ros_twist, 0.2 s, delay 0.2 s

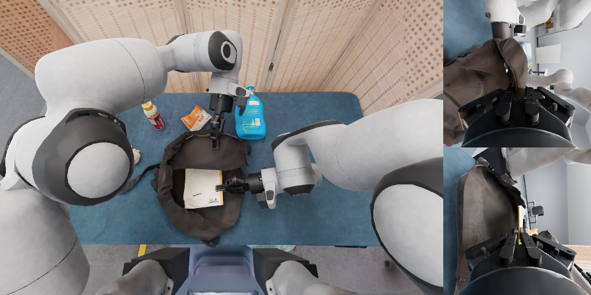R 309 -3 87, -9 95 -29, 16 30 94, 5. L 428 15 218, -83 15 -53, -51 15 85, 7. Camera 177 -13 767, 40 1 -92, 1 -100 -1

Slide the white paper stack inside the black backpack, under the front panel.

right_twist: {linear: {x: 0.000, y: 0.000, z: 0.000}, angular: {x: 0.00, y: -0.01, z: -0.02}}
right_gripper: {position: 0.000}
left_twist: {linear: {x: 0.000, y: 0.000, z: 0.000}, angular: {x: 0.00, y: 0.00, z: 0.00}}
left_gripper: {position: 0.000}
